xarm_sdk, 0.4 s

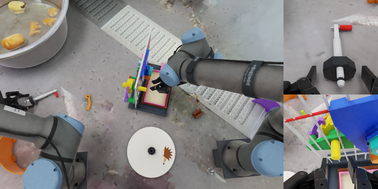R 359 -24 217, 4 73 -69, 92 -30 -26, 36. L 387 662 30, 35 -70 -63, -89 -45 0, 72. Camera 43 84 973, 34 -6 -94, -8 -100 3
right.set_servo_cartesian([358.6, -23.8, 216.9, -159.3, -42.9, 57.5])
right.set_gripper_position(350)
left.set_servo_cartesian([387.3, 662.1, 29.6, 179.8, -51.3, -62.8])
left.set_gripper_position(702)

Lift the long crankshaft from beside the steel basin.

right.set_servo_cartesian([358.7, -23.8, 217.0, -159.3, -42.9, 57.5])
right.set_gripper_position(351)
left.set_servo_cartesian([387.6, 660.5, 29.2, 180.4, -51.6, -63.3])
left.set_gripper_position(308)
